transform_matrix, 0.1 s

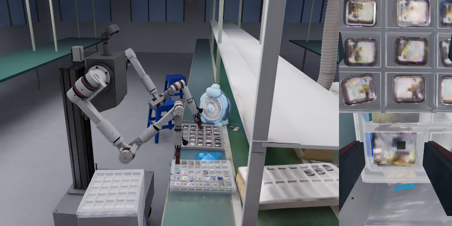R 450 -281 45, 0 1 -100, 4 -100 -1, 47. L 576 92 93, 41 0 -91, 1 -100 1, 78. Camera 559 -1774 866, -10 93 -34, 99 10 0
right matrix: 0.999 0.042 -0.003 0.450 0.042 -0.999 0.011 -0.281 -0.003 -0.012 -1.000 0.045; gripper: 0.047
left matrix: 0.914 0.007 0.407 0.576 0.009 -1.000 -0.002 0.092 0.407 0.005 -0.914 0.093; gripper: 0.078

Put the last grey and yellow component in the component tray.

right matrix: 0.999 0.042 -0.006 0.450 0.042 -0.999 0.011 -0.281 -0.005 -0.012 -1.000 0.054; gripper: 0.048
left matrix: 0.914 0.007 0.406 0.576 0.009 -1.000 -0.002 0.092 0.406 0.005 -0.914 0.093
